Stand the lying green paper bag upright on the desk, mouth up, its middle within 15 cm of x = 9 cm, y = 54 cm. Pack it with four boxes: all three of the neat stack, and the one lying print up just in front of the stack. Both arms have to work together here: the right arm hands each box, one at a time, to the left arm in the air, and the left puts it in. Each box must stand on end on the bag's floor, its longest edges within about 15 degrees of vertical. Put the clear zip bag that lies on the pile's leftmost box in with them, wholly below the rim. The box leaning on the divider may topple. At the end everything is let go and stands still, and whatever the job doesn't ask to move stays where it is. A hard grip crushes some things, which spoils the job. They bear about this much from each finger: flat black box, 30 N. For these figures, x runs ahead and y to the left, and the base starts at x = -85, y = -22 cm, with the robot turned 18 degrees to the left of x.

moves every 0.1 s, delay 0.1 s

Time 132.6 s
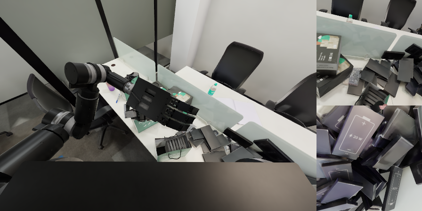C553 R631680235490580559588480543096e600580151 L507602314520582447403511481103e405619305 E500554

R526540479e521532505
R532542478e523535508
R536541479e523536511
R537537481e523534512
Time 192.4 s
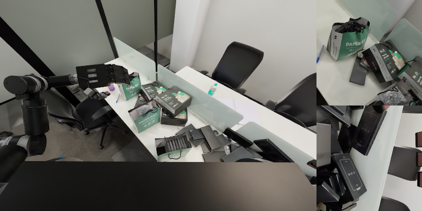C553 R656639264500524597598480505079e646599160 L428617368559576471451504413102e354629285 E500554

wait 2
R501506495499502502500e495499498
R504523482494506507500e486494493
R506543464488510512500e476486487
R505557442485515516500e466478482
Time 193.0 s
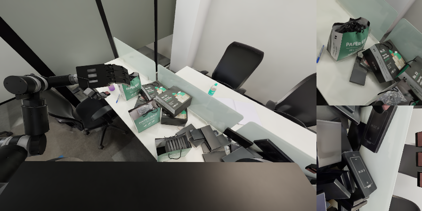C553 R657646258503531595599487500079e642596158 L428617368559576471451504413102e354629285 E500554

R502564420482520520500e457471481
R495563399481524522500e452463481
R485555382483529522500e449459485
R475542374484532521500e448457490
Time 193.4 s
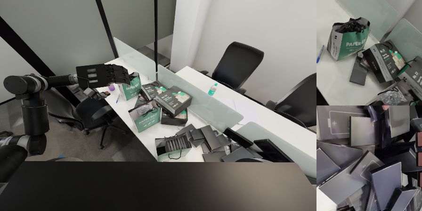C553 R657673221518557580594514469079e624584150 L428617368559576471451504413102e354629285 E500554

R466526375486533518500e450456495
R462510384489532513500e454460500
R463500402491528509500e461466503
R469495428493522505500e471475504
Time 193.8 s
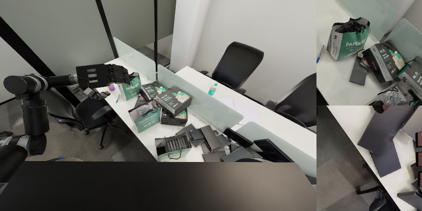C553 R644683171534576555564524427079e605567148 L428617368559576471451504413102e354629285 E500554

R480494458496513502500e483485503
R492497485499505501500e494493501
R499499497
hold
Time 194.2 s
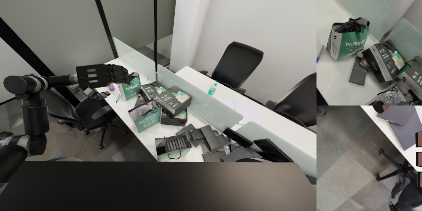C553 R638681155540580545550522416079e598562149 L428617368559576471451504413102e354629285 E500554

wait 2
R499507499e500507500
R495525497e501524500
R491545496e501544502
R490557499e501556506
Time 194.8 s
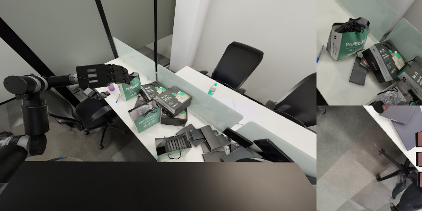C553 R636689154540580545550522416079e598569149 L428617368559576471451504413102e354629285 E500554

R491558504e501557510
R494548507e501548512
R497531506e501530509
R499512503e501512504
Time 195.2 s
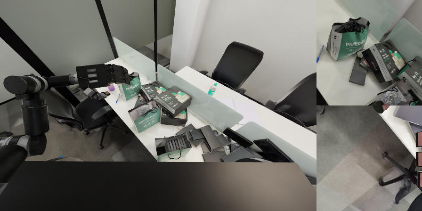C553 R633710155540580545550522416079e598589152 L428617368559576471451504413102e354629285 E500554

R500502501
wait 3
R500501500
R500502500
R500502500
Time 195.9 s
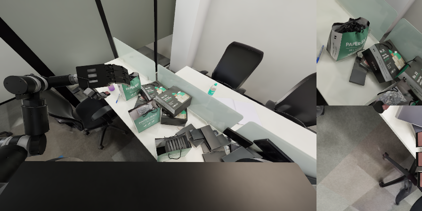C553 R633712155540580545550522416079e598592153 L428617368559576471451504413102e354629285 E500554

R500503500
R500503500
R500502500
R500502500
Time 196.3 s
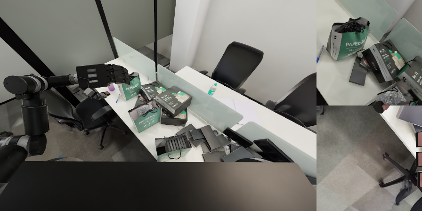C553 R633713155540580545550522416079e598593154 L428617368559576471451504413102e354629285 E500554

R500503500
R500503500
R500502500
R500502500
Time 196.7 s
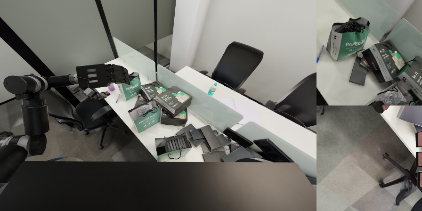C553 R633714155540580545550522416079e598594154 L428617368559576471451504413102e354629285 E500554

R500503500
R500503500
R500502500
R500502500
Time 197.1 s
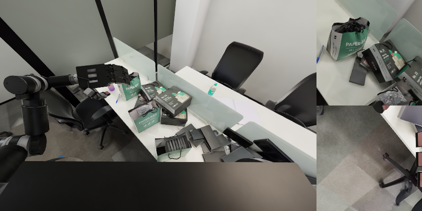C553 R633715155540580545550522416079e598595154 L428617368559576471451504413102e354629285 E500554

R500503500
R500503501
R500502501
R499502500
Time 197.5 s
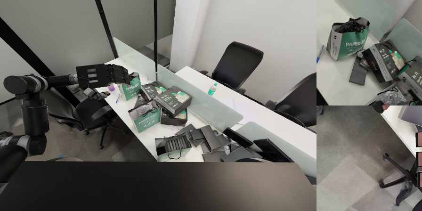C553 R633716156540580545550523416079e598596155 L428617368559576471451504413102e354629285 E500554

R499503499
R500503500
R500502500
R500502500
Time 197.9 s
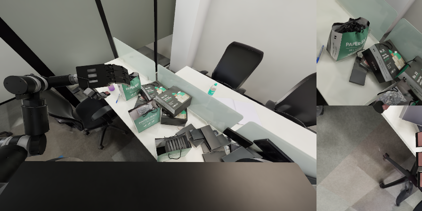C553 R633717155540580545550523416079e598597155 L428617368559576471451504413102e354629285 E500554

R500503500
hold
R500501500
R500502500
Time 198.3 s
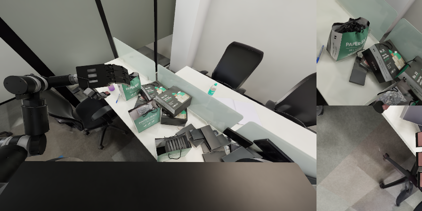C553 R633718155540580545550522416079e598597156 L428617368559576471451504413102e354629285 E500554

R500503501
R500503501
R500502500
R500502500
